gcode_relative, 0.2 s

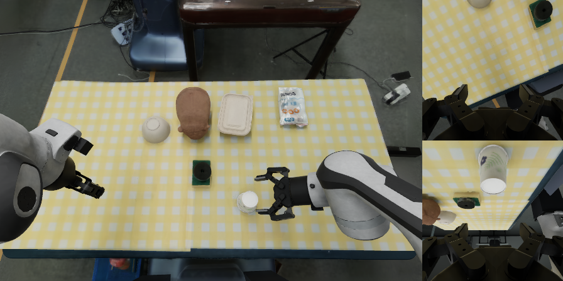R 345 -177 174, 5 79 -61, -100 6 0, 85. L 365 269 310, 1 0 -100, -47 -88 -1, 85. Camera 234 -42 864, 39 0 -92, -3 -100 -1

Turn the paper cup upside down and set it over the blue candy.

M2
